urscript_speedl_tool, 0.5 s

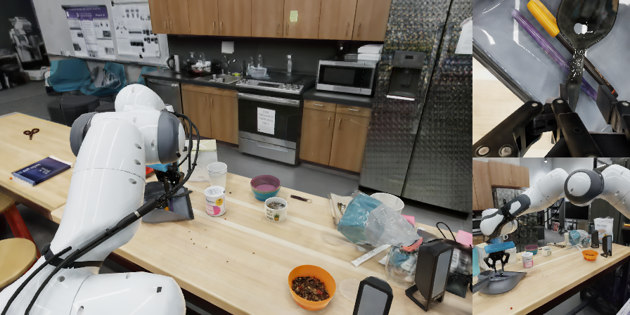R -275 627 1020, -2 100 -3, -86 -1 51, 36. Camera 679, -1 43 90, 100 3 0

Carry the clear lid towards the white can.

speedl(in_tool([0.020, -0.151, -0.096, 0.00, -0.01, 0.14]), a=5)
rq_move(1)
